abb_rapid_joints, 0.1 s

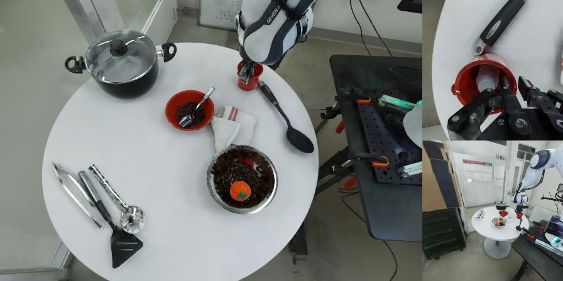R joints -11 41 -12 -124 23 163 -15, 477 -238 75, -1 -1 -100, 45 89 -1, 17. Camera 573 337 718, 2 -45 -89, -100 -5 0
MoveAbsJ [-11.1,40.9,-11.9,-124.2,23.0,163.1,-14.8], vmax, fine, tool0;
g_MoveTo 16.6;

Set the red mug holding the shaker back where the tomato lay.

MoveAbsJ [-12.2,42.5,-11.0,-122.6,23.9,163.3,-16.2], vmax, fine, tool0;
g_MoveTo 16.9;
